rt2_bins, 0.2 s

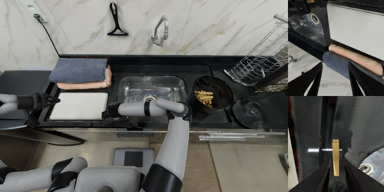R 371 34 17, -1 0 -100, 98 18 -1, 25. L 377 341 236, 43 -46 -78, 0 86 -51, 49. Base. Camera 132 -109 749, 48 0 -87, 1 -100 0

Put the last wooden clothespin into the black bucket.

0 128 128 128 128 128 128 255 128 128 128 128 128 128 115 128 128 128
